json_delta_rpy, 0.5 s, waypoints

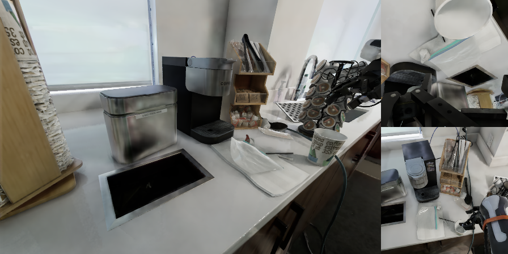R 388 -160 207, 36 56 -75, -73 66 15, 88. Camera 270 487 329, 74 -53 -42, -57 -82 4

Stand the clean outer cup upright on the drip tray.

{"arm": {"position": {"x": -47.9, "y": -29.7, "z": -52.8}, "rotation": {"roll": 7.9, "pitch": -15.3, "yaw": 1.7}}}
